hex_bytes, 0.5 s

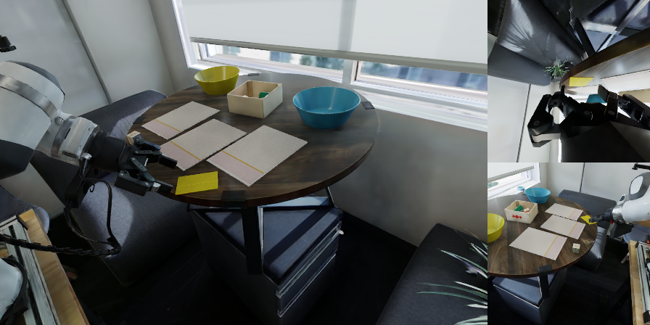R -196 350 438, 79 61 7, -8 0 100, 81. Camera 382, -7 60 80, 99 11 0

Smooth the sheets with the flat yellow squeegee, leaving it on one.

8007FC80580080080014A
